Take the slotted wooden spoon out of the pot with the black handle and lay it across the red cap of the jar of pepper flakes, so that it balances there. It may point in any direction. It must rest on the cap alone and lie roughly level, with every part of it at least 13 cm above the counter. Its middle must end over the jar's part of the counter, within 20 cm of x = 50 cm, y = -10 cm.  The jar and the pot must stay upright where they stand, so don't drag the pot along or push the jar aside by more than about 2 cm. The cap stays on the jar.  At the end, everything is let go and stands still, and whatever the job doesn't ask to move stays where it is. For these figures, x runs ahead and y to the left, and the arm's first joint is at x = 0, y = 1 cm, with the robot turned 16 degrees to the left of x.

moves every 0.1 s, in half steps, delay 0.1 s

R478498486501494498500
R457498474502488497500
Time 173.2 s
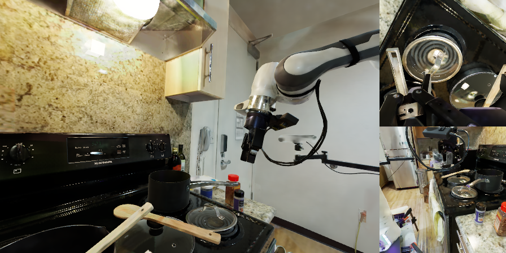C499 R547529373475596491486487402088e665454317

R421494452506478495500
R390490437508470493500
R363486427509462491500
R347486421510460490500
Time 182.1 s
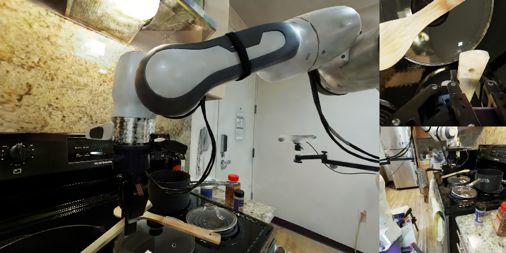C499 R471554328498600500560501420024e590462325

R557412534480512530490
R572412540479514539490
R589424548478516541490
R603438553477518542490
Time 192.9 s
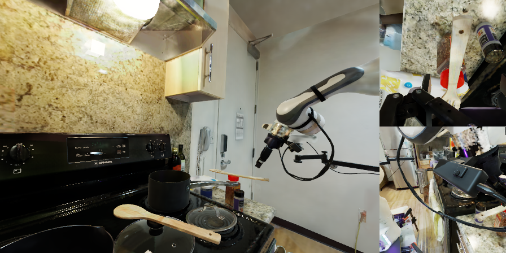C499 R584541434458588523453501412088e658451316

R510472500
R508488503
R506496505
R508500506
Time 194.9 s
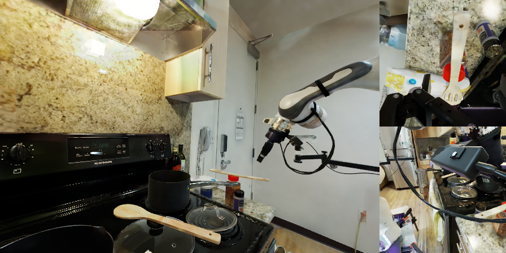C499 R585538434460589523452501412088e658452314

hold
hold
hold
hold
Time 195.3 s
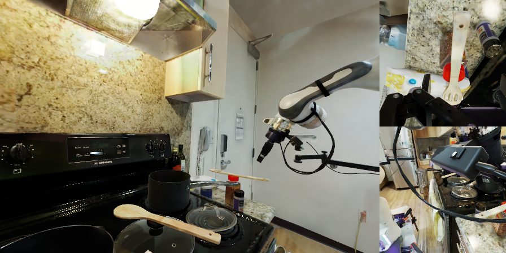C499 R585538434460589523452501412088e658452314

hold
hold
hold
hold
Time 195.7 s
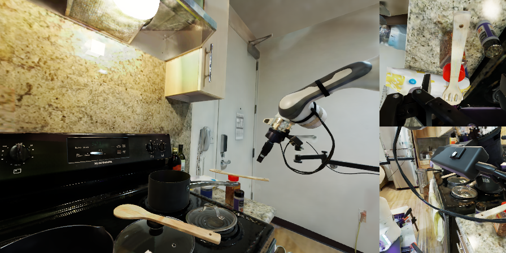C499 R585538434460589523452501412088e658452314

done
